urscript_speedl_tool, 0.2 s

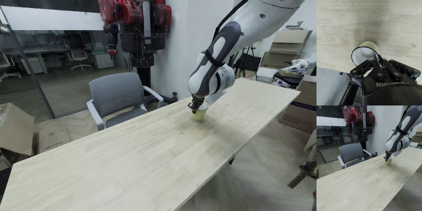R 211 405 636, 2 97 24, -76 17 -62, 10. Camera 473, -1 50 87, 100 1 0

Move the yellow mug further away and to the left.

speedl(in_tool([-0.007, -0.002, 0.002, 0.01, 0.00, 0.02]), a=5)
rq_move(122)
